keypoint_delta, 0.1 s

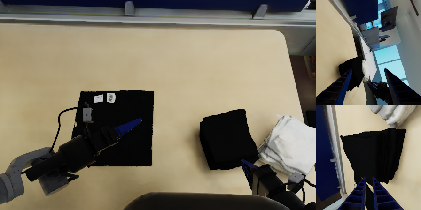R 271 751 138, -17 62 77, 13 79 -60, 16. L -61 670 249, 83 -1 55, 15 -96 -23, 71. Camera 889, 0 91 41, 100 0 0

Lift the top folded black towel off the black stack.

R500503506499503497498496503 L500500500499504501501496499
